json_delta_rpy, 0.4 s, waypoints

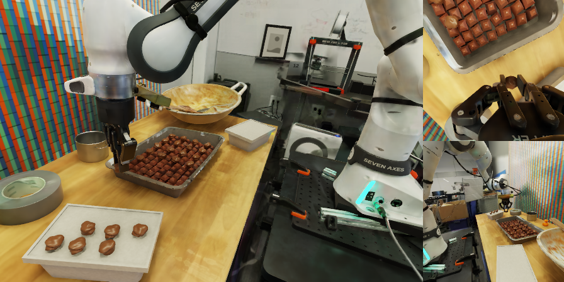R 561 313 103, -2 0 -100, -92 40 2, 23. Camera 194 665 417, 34 -83 -44, -90 -42 11

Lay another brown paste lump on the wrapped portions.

{"arm": {"position": {"x": 12.7, "y": -131.7, "z": -14.7}, "rotation": {"roll": 0.3, "pitch": -1.2, "yaw": 0.4}, "grip": 0.27}}
